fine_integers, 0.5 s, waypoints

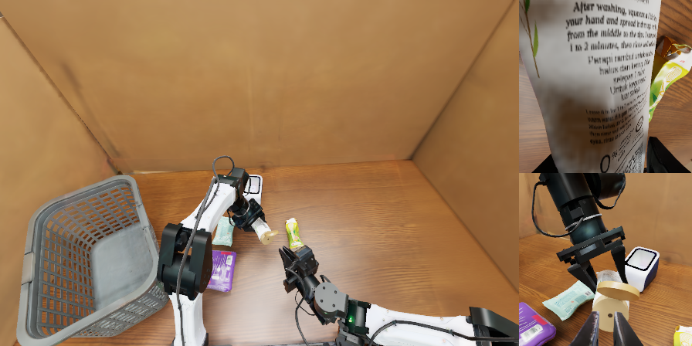R 225 -12 215, 88 48 -7, 48 -88 -2, 11. L 363 55 131, -6 -46 -89, 52 -77 36, 43. Camera -40 59 851, 67 -2 -74, -5 -100 -2
22488,-1198,21532,-20158,-4921,-18676,1083,36332,5492,13098,25886,7113,-2595,4261

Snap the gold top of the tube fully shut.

22603,-1792,20478,-20526,-4769,-19287,1018,36716,4603,17005,24780,6472,-2241,3755
